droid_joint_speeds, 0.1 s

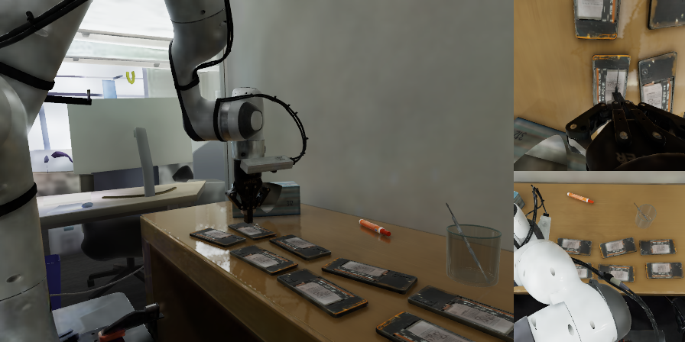R joints -3 28 29 -118 -16 143 -51, 542 269 42, 1 6 -100, -100 9 -1, 4. Camera 41 -493 272, 57 81 -11, 82 -58 -4

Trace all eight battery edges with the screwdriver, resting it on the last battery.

[-0.01, 0.01, 0.00, -0.03, -0.02, 0.08, -0.04, 1.00]
